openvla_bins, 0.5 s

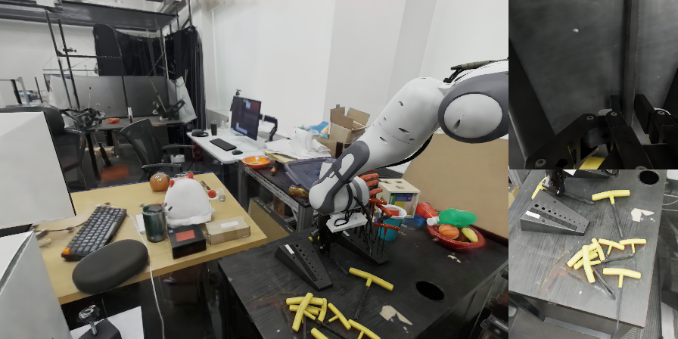R 262 297 917, 0 94 34, -94 12 -33, 22. Camera 618, 1 -93 -36

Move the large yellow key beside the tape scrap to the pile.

118 93 115 127 127 128 1
